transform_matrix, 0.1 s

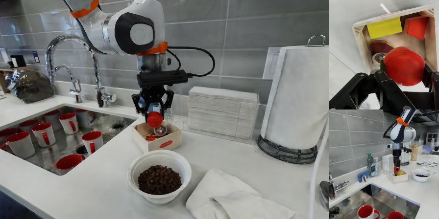R 487 -79 98, 2 2 -100, -72 69 0, 50. Camera 54 -351 353, 81 43 -40, 46 -89 -3
matrix: -0.690 -0.724 0.022 0.487 -0.723 0.690 0.018 -0.079 -0.028 -0.004 -1.000 0.098; gripper: 0.050

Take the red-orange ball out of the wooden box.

matrix: -0.697 -0.717 0.004 0.476 -0.717 0.697 -0.001 -0.083 -0.002 -0.004 -1.000 0.105; gripper: 0.011
